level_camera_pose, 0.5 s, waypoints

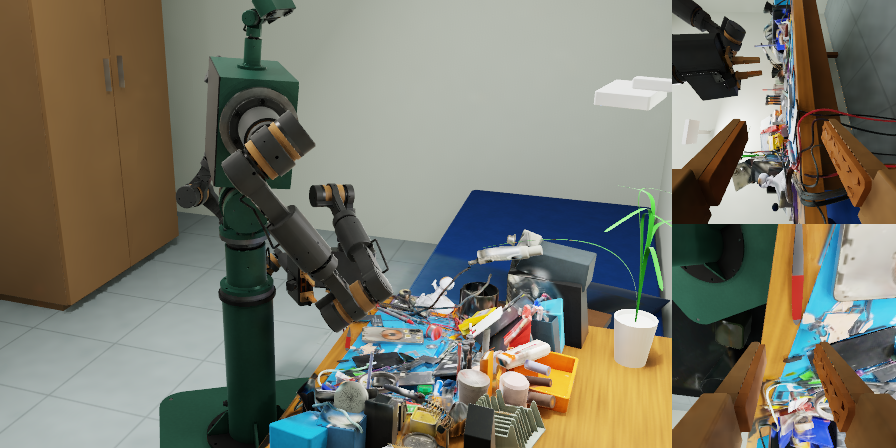R 19 828 1665, -3 98 -17, 99 1 -12, 25. L -61 894 1910, 38 1 -92, -1 100 0, 41. Base. Head -30 60. Camera 922, 0 34 94, 100 0 0
R505707666497598483599501488025 L485723728538501408499600500041 B500500500 E500500

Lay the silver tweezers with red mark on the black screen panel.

R508716675499598480600500493026 L485724727538501408499600500040 B500500501
